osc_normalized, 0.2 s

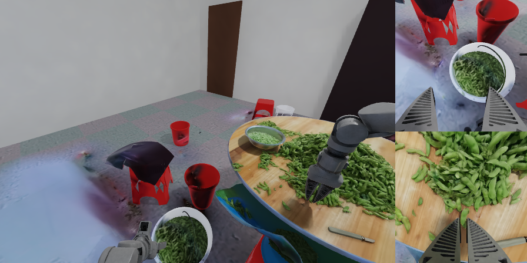R 480 -449 43, 0 0 -100, -53 -85 -1, 14. L 435 249 -223, 50 4 -87, 0 -100 -4, 118. Base. Camera 44 25 624, 87 0 -50, 0 -100 -1

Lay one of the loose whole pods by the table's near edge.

[-0.029, 0.008, -0.008, -0.004, 0.006, 0.141, 0.80, 0.000, 0.000, 0.000, 0.000, 0.000, 0.000, -0.97, 0.000, 0.000, 0.000]
